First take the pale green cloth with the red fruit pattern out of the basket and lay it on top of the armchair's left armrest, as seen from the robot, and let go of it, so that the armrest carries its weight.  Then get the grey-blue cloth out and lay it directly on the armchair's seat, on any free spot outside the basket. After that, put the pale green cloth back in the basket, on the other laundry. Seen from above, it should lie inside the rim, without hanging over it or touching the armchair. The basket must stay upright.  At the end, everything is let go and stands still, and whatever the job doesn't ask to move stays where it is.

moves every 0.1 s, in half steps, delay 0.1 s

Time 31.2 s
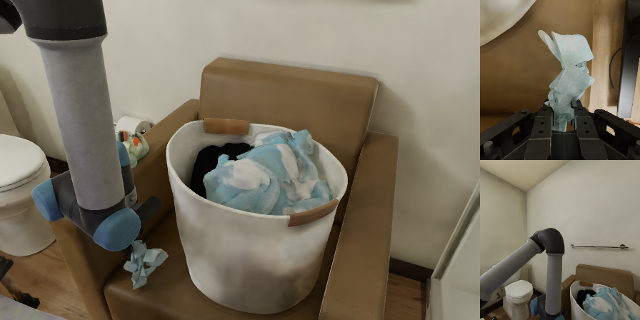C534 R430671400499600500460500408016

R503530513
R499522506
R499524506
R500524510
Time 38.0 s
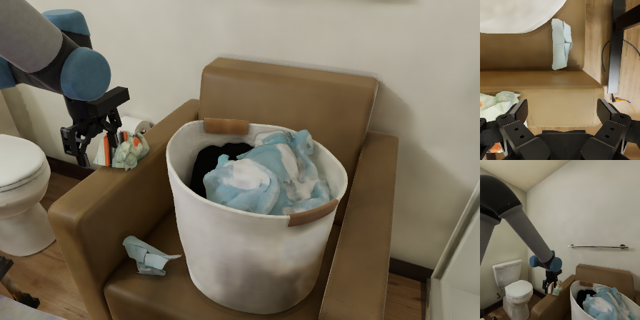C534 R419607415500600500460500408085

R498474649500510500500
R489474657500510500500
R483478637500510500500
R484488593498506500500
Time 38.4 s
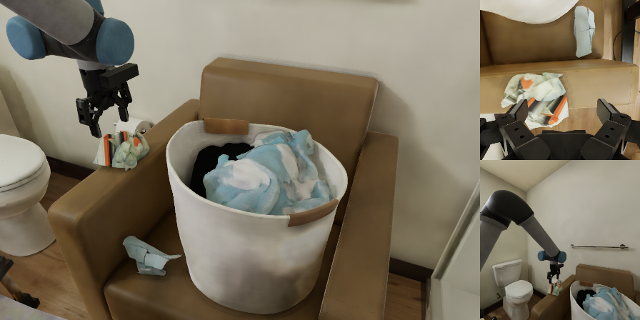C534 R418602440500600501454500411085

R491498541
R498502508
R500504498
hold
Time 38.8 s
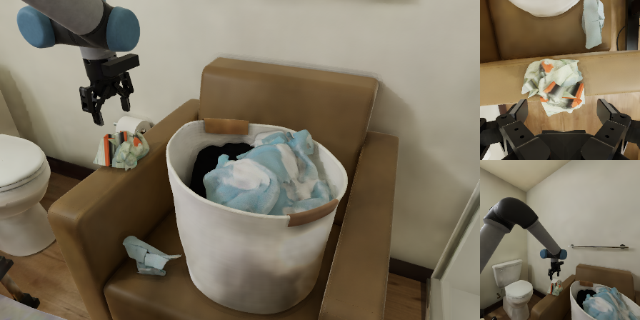C534 R416601449500600500453500412085

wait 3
R504514501
R505524503
R507532504
R509532504
R510526502
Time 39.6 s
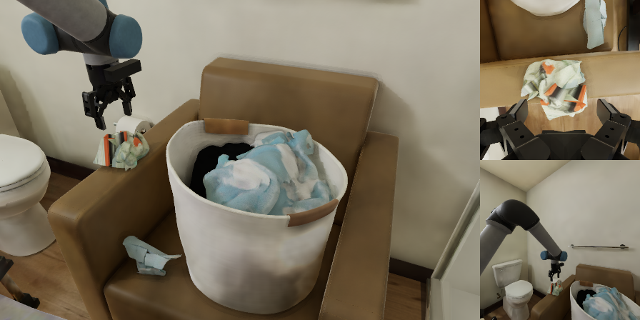C534 R417605450500600500453500412085

R508528502
R508528502
R508534502
R508534502
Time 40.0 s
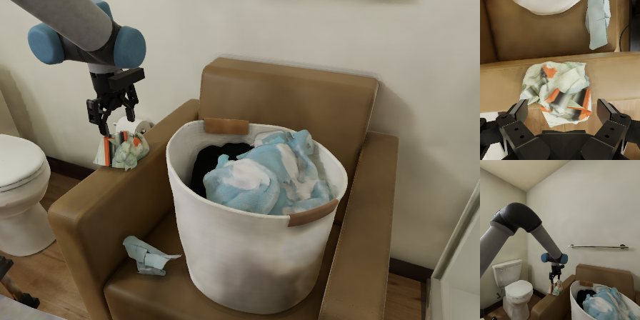C534 R418610450500600500453500412085

R506528501
R504528499
R502528498
R502534498
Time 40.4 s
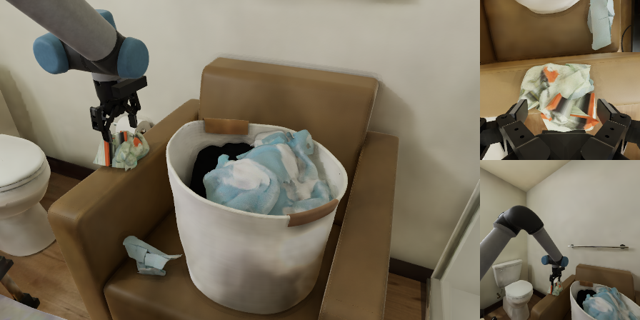C534 R418615451500600500453500412085

R502534498
R503528497
R503524497
R502522498
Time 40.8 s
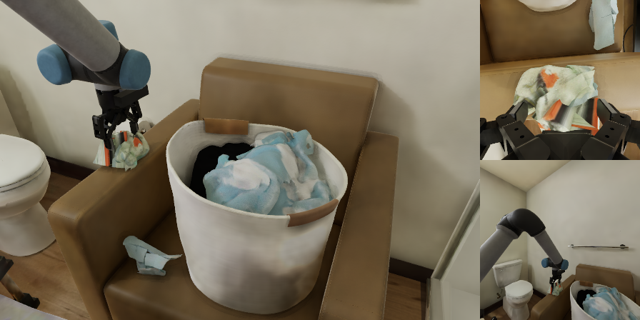C534 R418620451500600500453500412085

R502520498
R502516498
R502508498500502500460
R502504498500502500460
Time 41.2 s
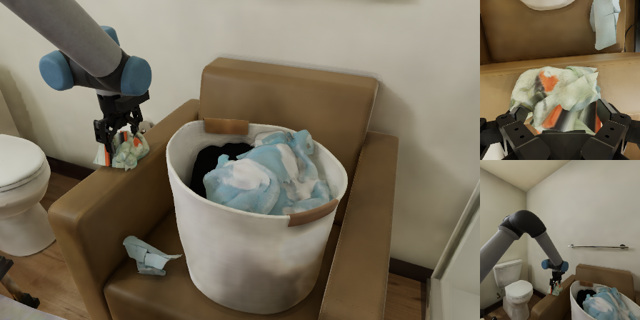C534 R419623451500600500453500412084

R502502498500502500460
R502502498500500500460
R502502498500500500460
R502502498500500500460
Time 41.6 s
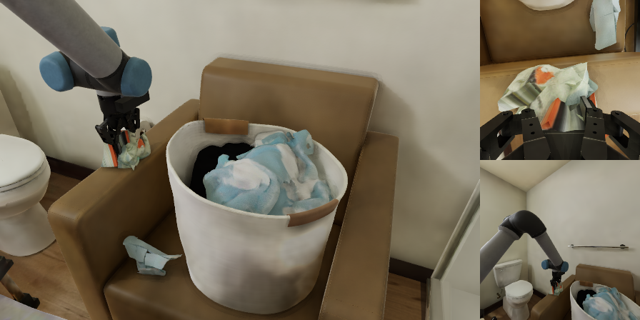C534 R419623451500600500453500412036

R502500498500500500471
R502500498500500500475
R502500498500500500475
R502500498500500500475
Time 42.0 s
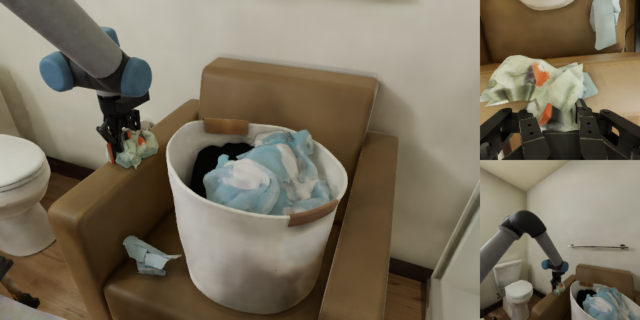C534 R419623451500600500453500412025

hold
hold
hold
hold
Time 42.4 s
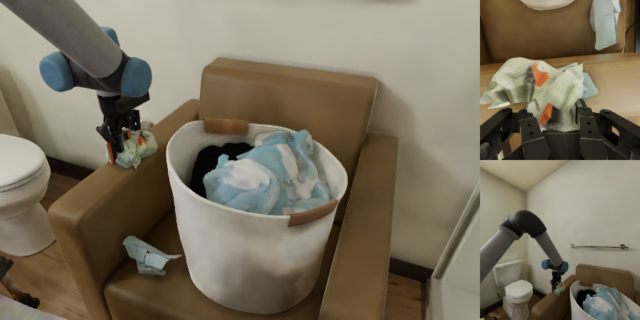C534 R419623451500600500453500412024

R502488498
R502476498
R502468500
R504464501
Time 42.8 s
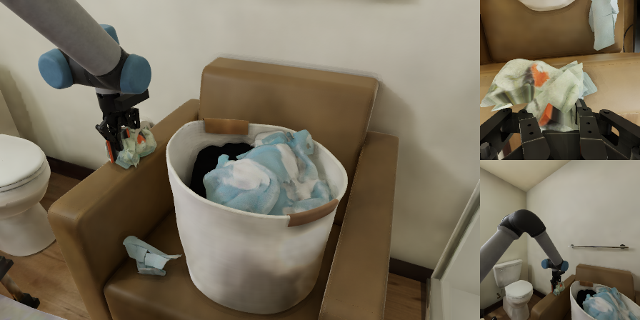C534 R418621450500600500453500412024

R503462503
R503460503
R502466502
R502476502
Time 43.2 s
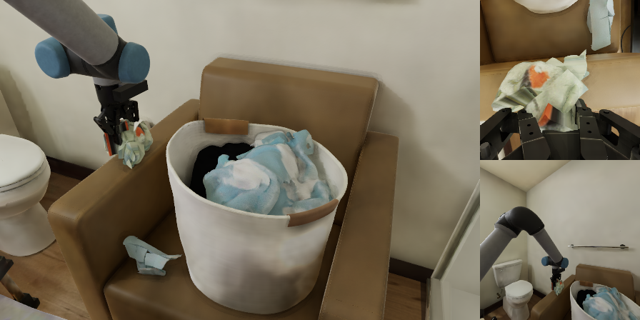C534 R419616450500600499453499412024

R502488502
R502492502
R502494502
R502494502
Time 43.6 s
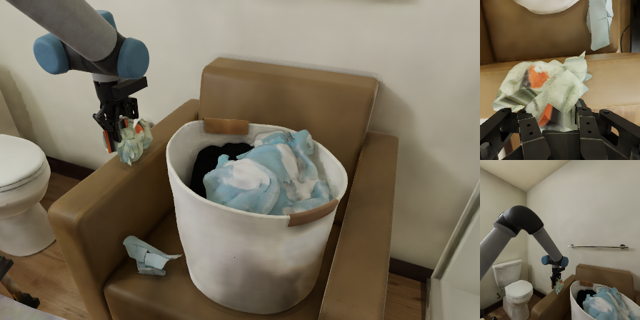C534 R419614450500600500453500412023

R502494502
R502496502
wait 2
R510460502
R528376502
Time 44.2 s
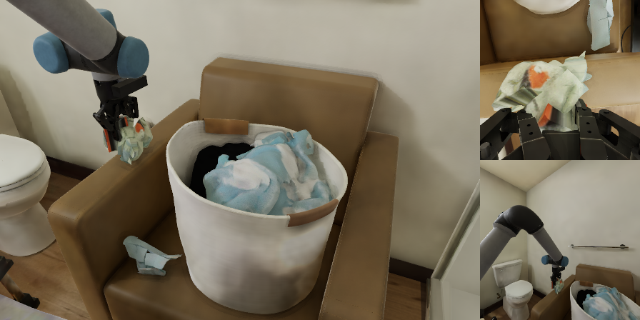C534 R419612451500600500453500412023

R542300497
R537312490
R518398492
R505472497
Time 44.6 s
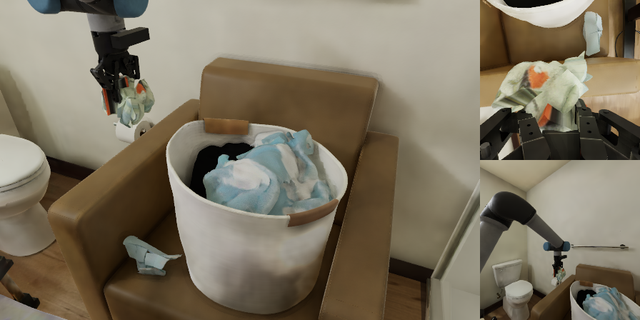C534 R425582449500600500453500412023

hold
hold
hold
hold
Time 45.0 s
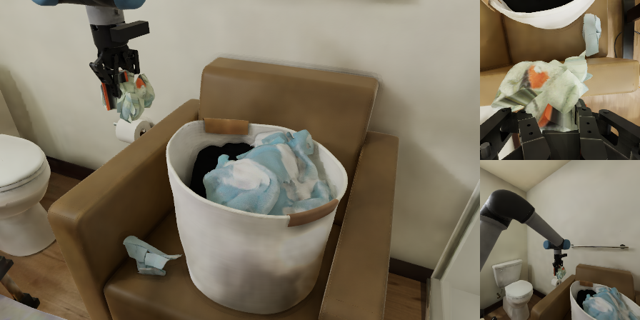C534 R425582449500600500453500412023

hold
hold
R533502501500506500490
R614504502500516500490
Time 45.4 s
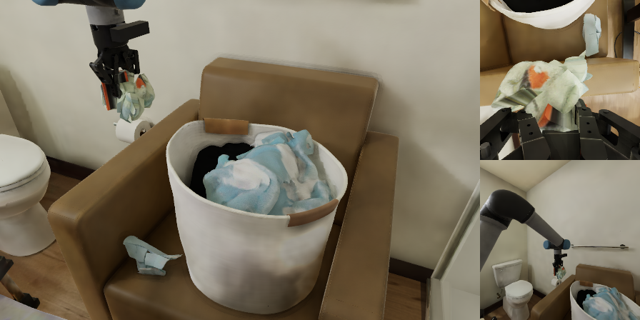C534 R425582449500600500453500412023

R719508492500530500490
R796512466500540500490
R704510466500530500490
R697510448500528502490
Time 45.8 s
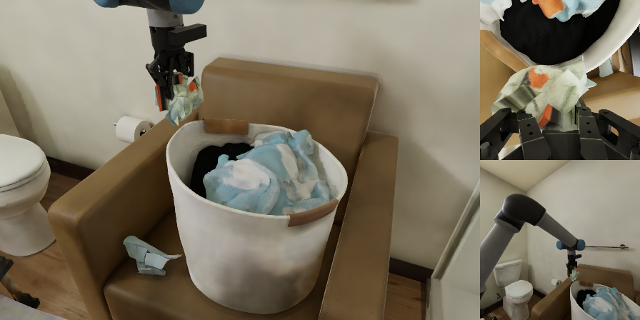C534 R464583447500600500437501422023

R690510437500528502490
R695512430500528502490
R588508462500512500490
R521504490
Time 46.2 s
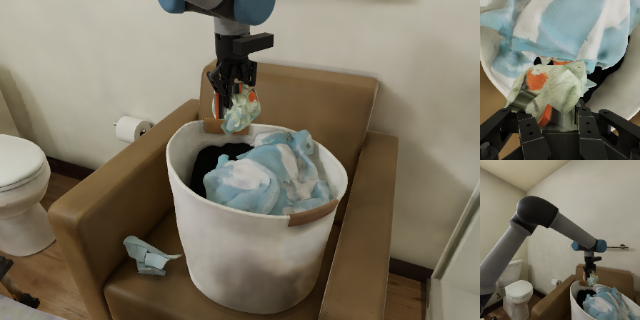C534 R496584437500600500426500433023

hold
hold
hold
hold
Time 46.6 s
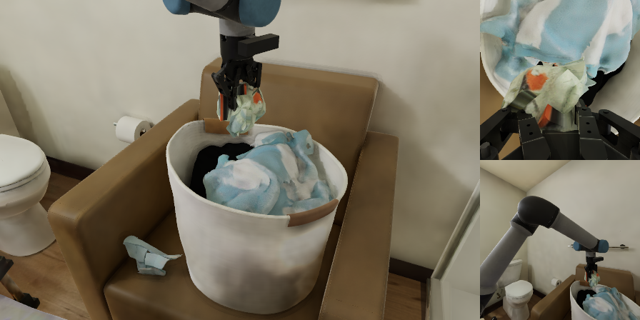C534 R497585436500600501426501433023

hold
hold
hold
hold
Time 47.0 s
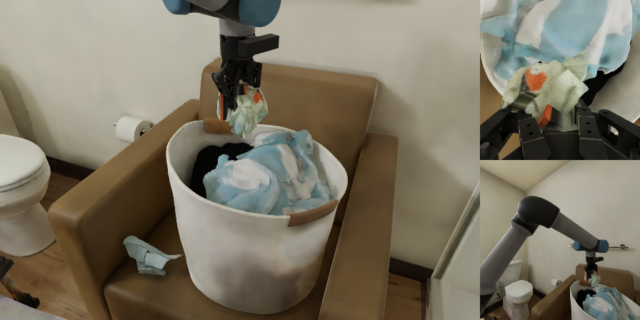C534 R497585436500600501426500433023

hold
hold
hold
R498514500
R498526500
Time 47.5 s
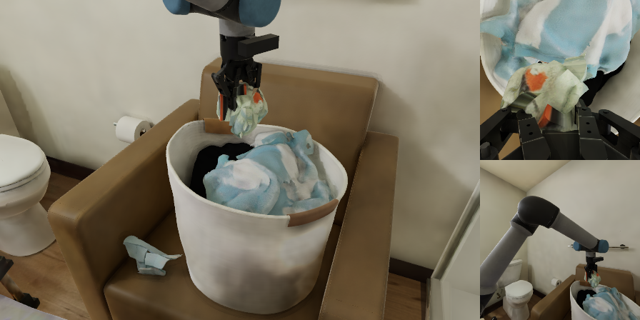C534 R497585436500600500426500433023

R500534500
R500532500
R500532500
R500522500
